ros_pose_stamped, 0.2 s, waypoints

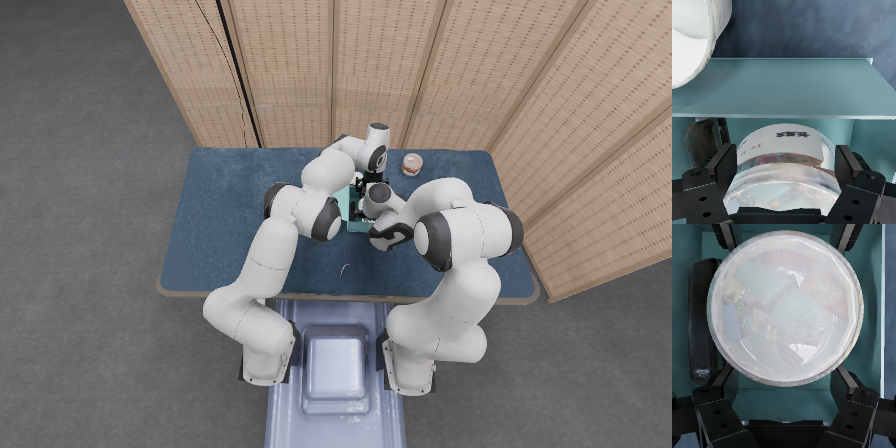R 482 -101 88, 26 -1 -97, 1 -100 1, 65. L 585 -99 82, -29 -1 -96, 1 -100 0, 65. Camera -144 12 1230, 46 2 -89, 6 -100 1
right_pose: {position: {x: 0.4818, y: -0.1006, z: 0.0877}, orientation: {x: 0.991, y: 0.007, z: 0.132, w: 0.005}}
right_gripper: {position: 0.0653}
left_pose: {position: {x: 0.5848, y: -0.0994, z: 0.0820}, orientation: {x: 0.989, y: 0.005, z: -0.147, w: 0.003}}
left_gripper: {position: 0.0650}

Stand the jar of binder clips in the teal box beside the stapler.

right_pose: {position: {x: 0.5085, y: -0.0973, z: 0.0739}, orientation: {x: 0.988, y: 0.001, z: 0.152, w: -0.005}}
right_gripper: {position: 0.0652}
left_pose: {position: {x: 0.5695, y: -0.1014, z: 0.0621}, orientation: {x: 0.986, y: -0.002, z: -0.164, w: -0.006}}
